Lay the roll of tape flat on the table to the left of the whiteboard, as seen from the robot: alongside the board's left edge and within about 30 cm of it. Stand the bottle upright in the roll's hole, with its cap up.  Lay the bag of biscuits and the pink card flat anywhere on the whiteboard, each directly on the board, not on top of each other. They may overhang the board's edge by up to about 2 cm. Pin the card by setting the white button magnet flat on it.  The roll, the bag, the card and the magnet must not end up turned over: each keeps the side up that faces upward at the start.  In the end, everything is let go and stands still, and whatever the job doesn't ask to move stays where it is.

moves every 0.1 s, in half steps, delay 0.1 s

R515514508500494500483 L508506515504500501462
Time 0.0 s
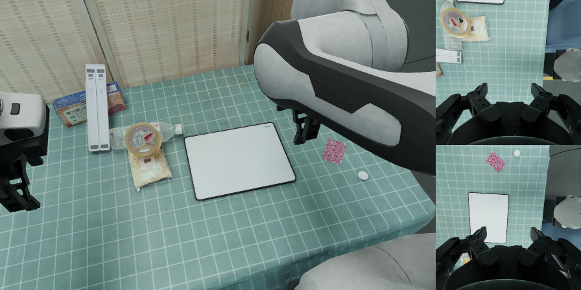C555 R542632349502600500528499404085e575546236 L423633313500600499527499404085e456546200

R528526517500488500483 L516514533507500501462
R548546530500478500486 L528524553511502502465
R565564538500474500495 L540536566511500502474
R570572539499472499500 L546544569510500501482
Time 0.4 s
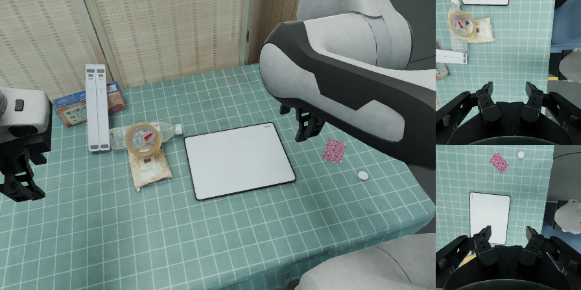C555 R545634352502600501534500406068e576545238 L424633318498600504526505403059e455545202

R570576539499472499500 L548548571510500501492
R568576541499470499500 L549548574513500501500
R570576542499468499500 L549548577513498501500
R552558532499476499500 L538540556508498500500
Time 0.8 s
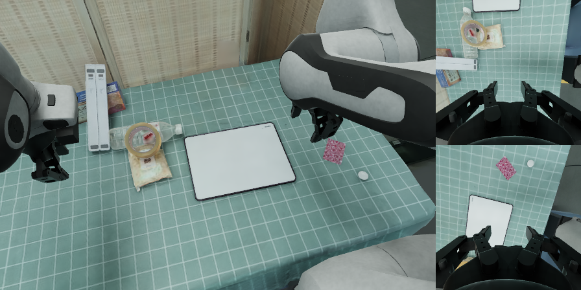C555 R555643357501600501547500412068e575543244 L430637329496599512524512404046e454543208

R554558533497476497500 L538540556508498500500
R557560536500474497500 L540538563511498499500
R566566541500470497500 L544540573514498499500
R557556533498476496500 L538534556508498500500
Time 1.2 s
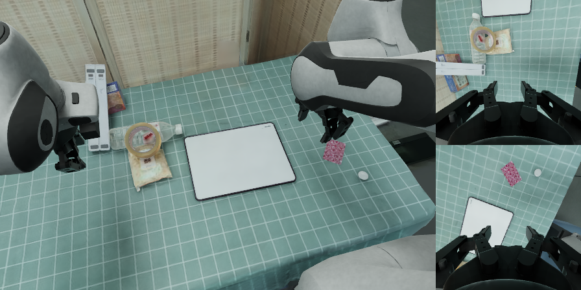C555 R562650362500600501557501418068e575541252 L434642337494598518523519405046e453541215

R558560534498476496500 L540536561508498500500
R561560540498474496500 L540536569511500499500
R569566546498470496500 L543538580513500501500
R558552537498478496500 L535534562508500500500
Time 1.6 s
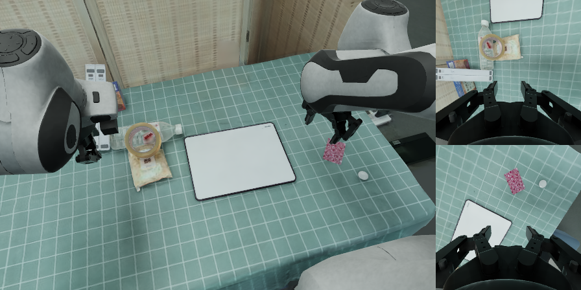C555 R570658366500600501567501426068e575539260 L439645346493597525523526406046e452539223

R560556538498476496500 L534536564507500501500
R560560541498474496500 L533538571509498502500
R566566547497470497500 L536540582513498504500
R551556539497478497500 L528534564509498502500
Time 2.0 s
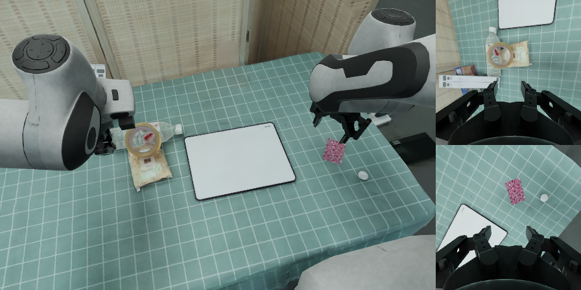C555 R577664370500600501574501433068e574538269 L444649353493595530522530407046e451538231

R550560540497476500500 L527542568510500501500
R549564545497472500500 L525544574513500501500
R556570548497468500500 L526550581516500504500
R546558539499476499500 L523542564510498501500
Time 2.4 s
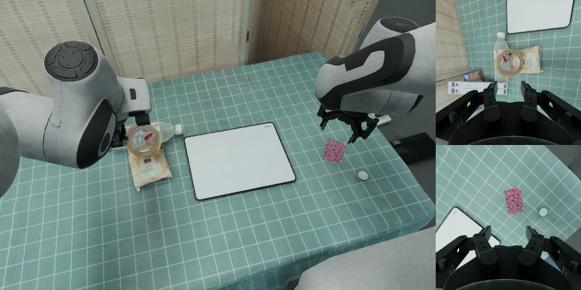C555 R586672374500600501583501445068e572539281 L448653364490592537520539410046e450538242

R543560536499480499500 L521548560507498498500
R535560532499482499500 L517548556506498497500
R532558530499482499500 L512548555507498498500
R532554527500486497500 L514546550506498497500
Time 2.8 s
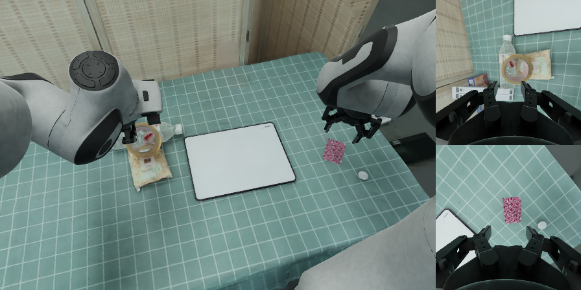C555 R592679378499600500589501454068e570541292 L451659371489590542519543412046e447540252

R529544521500488497500 L512540541504500496500
R523540516500492497500 L507536534
R516536512499494499500 L501530528
R512534511 L500528524
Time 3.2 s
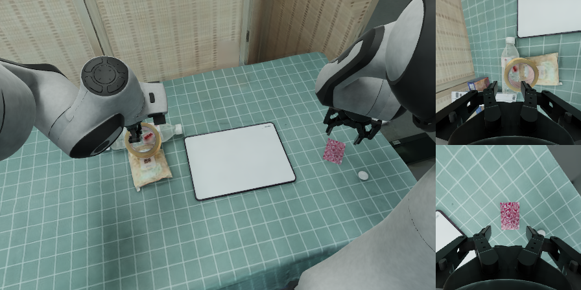C555 R595684380500600500591500459068e568543299 L452663376489589543519545413046e444542260

R509534511 L500526521503498497500
R509532511500496500500 L501526520
R508532510 L504528517
R508530510 L506524517
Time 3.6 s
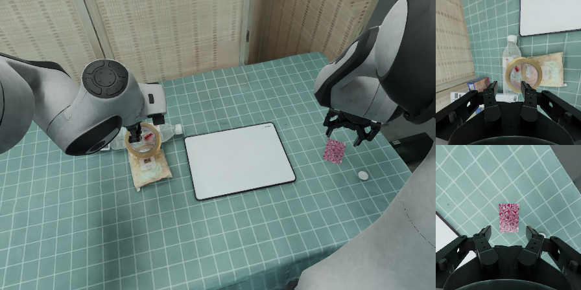C555 R596687381500600500592500460068e567545303 L451666377489589544519546413046e442543263

R506524508 L509520514
R505520507 L509516511
R503516508 L508512510
R503512508 L506510508
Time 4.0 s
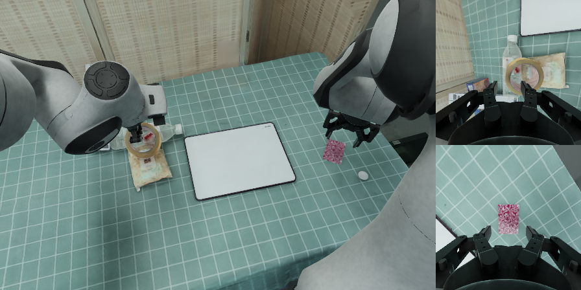C555 R596689381500600499592500461068e567546305 L451667378489589544519546413046e441544265

R505512507 L506510508
R503512506 L506510505
R504512504 L504508504
R503510503 L503504503
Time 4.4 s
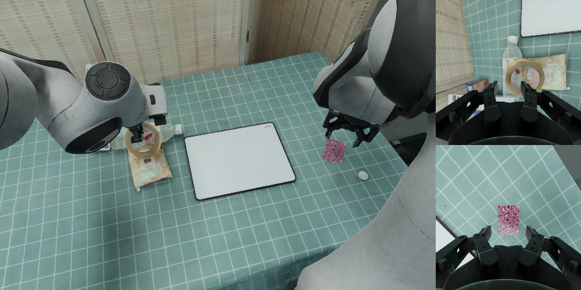C555 R596690382500600500592500461068e567546305 L452668379490589544520546413046e441544266

R500506503
hold
hold
hold
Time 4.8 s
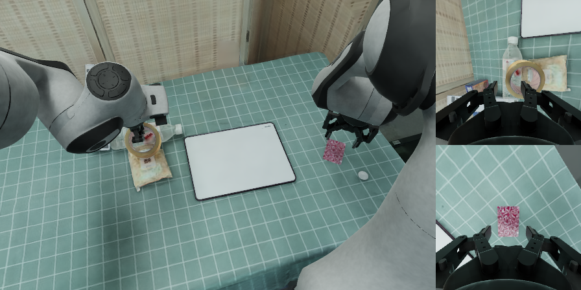C555 R597691382500600500592500461068e567547307 L452669380490589544520545413046e441545267

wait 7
R500506497 L497506503
R499514499 L498514509
R499530499 L494530519
R500542497 L496542529
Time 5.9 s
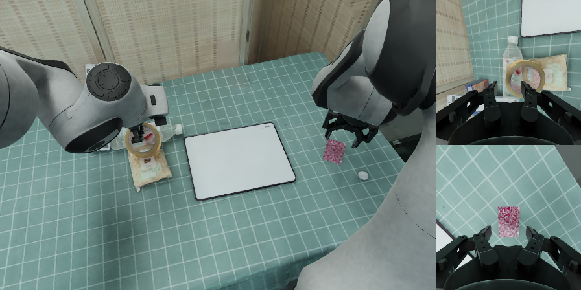C555 R596691382499600500592500461068e566547308 L452669380489589545520546413046e441545268

R500542497 L497542530
R503544497 L499544531
R503538500 L500542530
R503534503 L501536528
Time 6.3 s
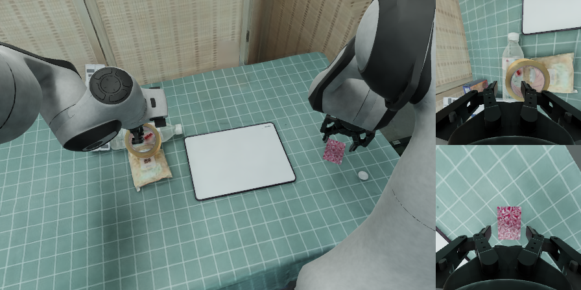C555 R596696382499600500592501461068e566549311 L451673382489589544520546413046e439547272

R503530503 L501532525
R503526506 L502526521
R503524506 L501524520
R502524507 L501524520
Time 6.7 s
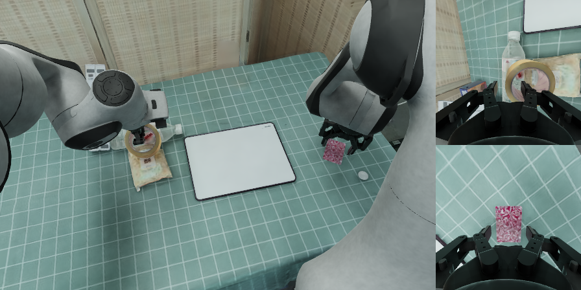C555 R596700381499600500592501461068e566550314 L450677384489589544520546413046e439550276

R502524507 L501524520
R503520506 L502522518
R503516506 L502518515
R503512506 L502512513
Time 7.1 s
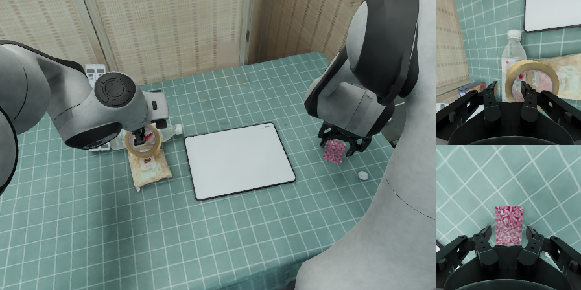C555 R596702381499600500592500461068e566551315 L450679385489589544520546413046e438551278

R502508507 L502508510
R502508507 L502506510
R503508506 L502506510
R502506504 L500506508
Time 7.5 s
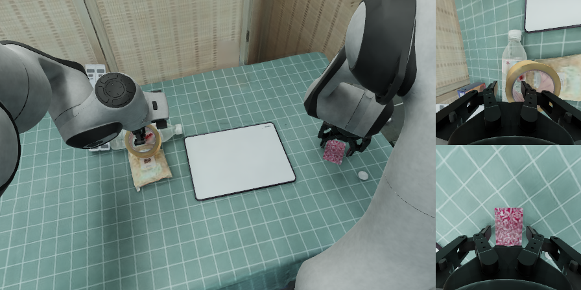C555 R596702382500600500592500461068e566552316 L450680386489589544520546413046e438552279

R501504501 L500506506
L500504503
hold
hold
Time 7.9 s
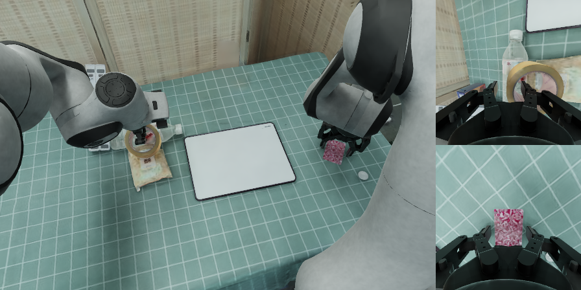C555 R596703382500600500592500461068e566553317 L450681387490589544520545413046e438552280

hold
hold
R499498499501498499460 L501498499501500501460
R499498499500498500460 L501498499501500501460
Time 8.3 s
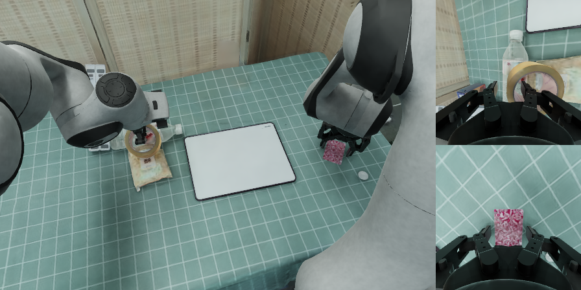C555 R596703382500600500592500461068e566553317 L450681387490589544520545413046e438552280

R499498499500498500460 L501498499501500501460
R500498497500500500460 L499498499500500500465
R498500496500500500460 L499498499500500500474
R498500496500500500460 L497498500500500500483
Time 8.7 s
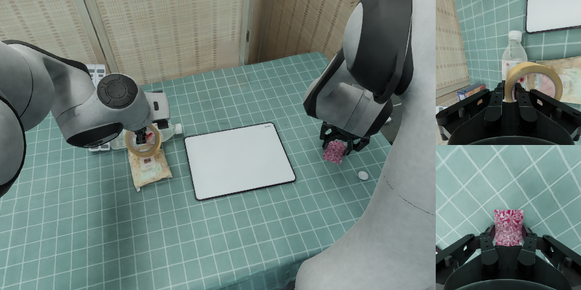C555 R597703383500600500592500462051e566553317 L451681387490589545520546413016e438553281

R498500496500500500460 L499498499500500500485
R498500496 L499498499500500500485
R498500496 L499498499500500500485
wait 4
R496480496 L499478499
R493462496 L498458496
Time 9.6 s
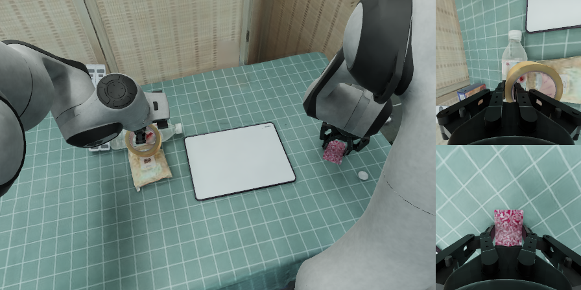C555 R596703382500600500592500462051e566552317 L451681387490589545520546413015e438552280

R466450493 L488444478496502499490
R440442491 L475436453489502498490
R432448489 L469446439486502501490
R417460484 L457474417479502502490
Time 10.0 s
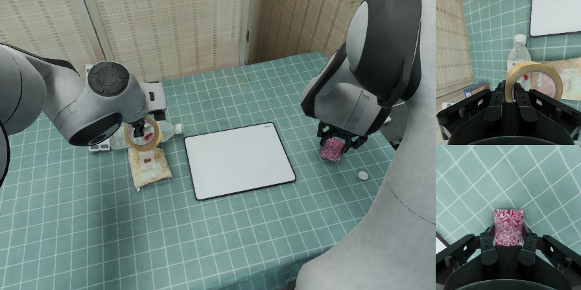C555 R592699383501600502593500462051e565550313 L450674387493590544522544413015e438550276

R416472480 L455498402473502503490
R414480478 L453516392470502500490
R410484480 L454524390469502499490
R407484483 L453524392469502499490
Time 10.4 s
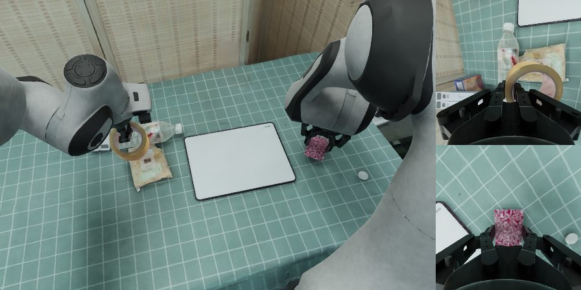C555 R579696381500600501593501463051e562547308 L443673377494594534522535409015e437545268

R409484484 L454520396472504498490
R407484486 L457522399472504498490
R406484487 L457524399472504498490
R409486487 L460528401472504498490
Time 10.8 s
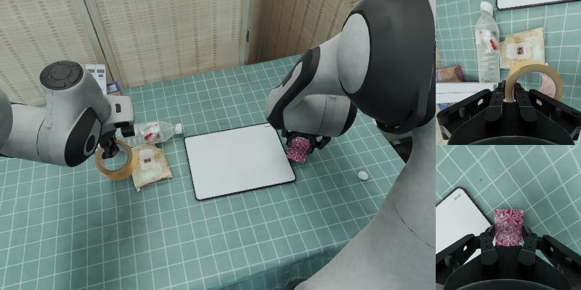C555 R564695378500600500593500463051e559546305 L436677364496598521523522405015e438543263

R407488489 L466542409471504496490
R413492488 L474554422473502497490
R422494491 L480558433474502495490
R439494493 L486554450480504495490
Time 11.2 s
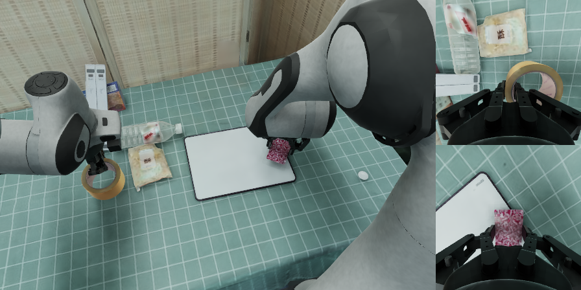C555 R550695376499600500593501463051e555545303 L430682352497600509523510403015e437543262

R459502498 L493554466483504495490
R475510501 L495552479487504496490
R486516503 L499548486489504498490
R489520506 L501542493491502498490
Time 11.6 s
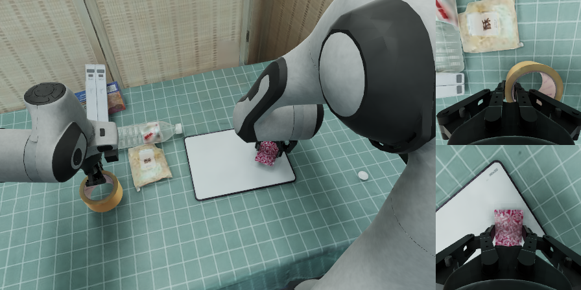C555 R543695375499600500593501463051e553546303 L428689347499600503523503403015e434545265

R489520506 L504536501493502499490
R489520506 L506532505
R489518509 L507526507
R492518509 L507526507
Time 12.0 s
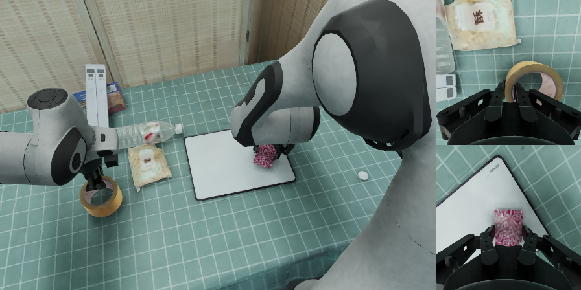C555 R542698374500600500593500463051e552546304 L427693346499600500522500402015e431546268

R495520512 L507526507
R495520512 L506524505
R496516513 L507520504
R498512514 L507516504
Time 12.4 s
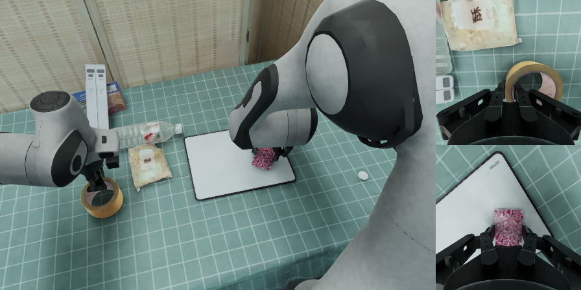C555 R541700374500600500593500463051e551547305 L427695346499600500522500402015e430547269

R498508514 L509512505
R499506516 L507510507
R498504517 L507508507
R496504516 L507508504
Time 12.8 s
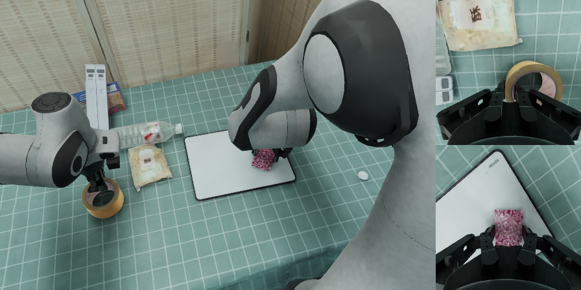C555 R541700374500600500593500463051e551548306 L427696347499600500522500402015e429548270

R498504514 L504506501
R498504511 L500504500
R499504507
hold
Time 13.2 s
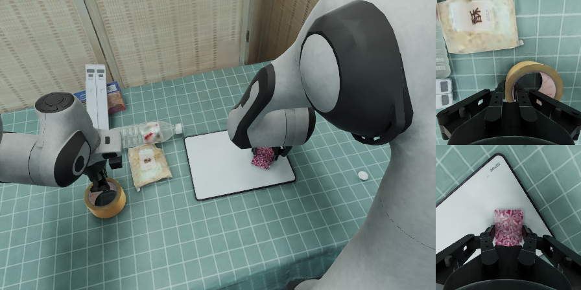C555 R541700375500600500593500462051e550548307 L428697347499600499522500402015e429549271

hold
hold
hold
hold
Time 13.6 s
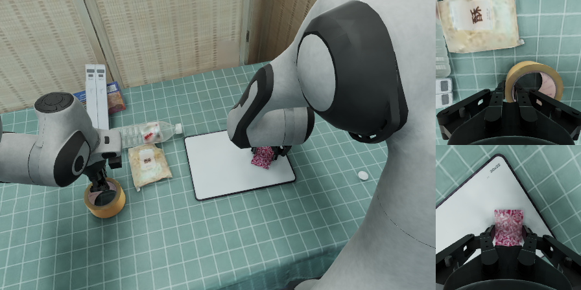C555 R541701376500600500592500462051e550549308 L428697347499600499522500402015e429549272

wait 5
R500498497500500500516 L500498497500500500528
R500498497500500500516 L500498497500500500528
R500498497500500500516 L500498497500500500528
R500498497500500500511 L500498497500500500519
